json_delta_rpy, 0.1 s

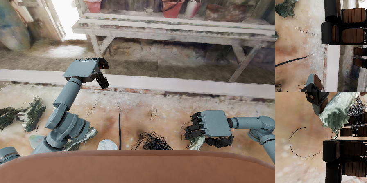R 286 -282 68, 3 2 -100, -42 -91 -3, 50, tips -70 -68 111, -85 -135 118, -57 -136 114, -14 -82 62, 5 -92 53. L 492 160 248, 4 -21 -98, 96 26 -2, 99, tips -77 62 116, -98 173 111, -74 185 108, -12 82 60, 8 92 52. Base. Head 0 50. Camera 59 -1 679, 64 0 -77, 0 -100 0

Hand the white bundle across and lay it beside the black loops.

{"right": {"position": {"x": -0.6, "y": -0.6, "z": -0.3}, "grip": 0.00}, "left": {"grip": 0.69}}
